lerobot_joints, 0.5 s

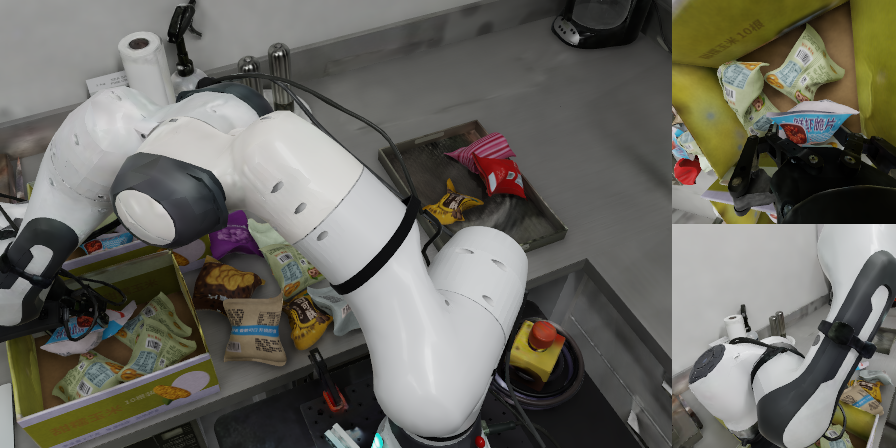R joints 39 55 8 -87 -17 126 75, 456 438 74, -9 -24 -97, 30 92 -26, 87. Camera -301 267 1103, 59 -25 -76, -40 -92 -1
{"j1.pos": 38.7, "j2.pos": 54.7, "j3.pos": 8.0, "j4.pos": -87.3, "j5.pos": -17.4, "j6.pos": 126.4, "j7.pos": 75.1, "grip.pos": 100}

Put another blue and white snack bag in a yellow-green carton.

{"j1.pos": 36.0, "j2.pos": 43.7, "j3.pos": 9.9, "j4.pos": -94.6, "j5.pos": -16.6, "j6.pos": 122.8, "j7.pos": 73.6, "grip.pos": 99}
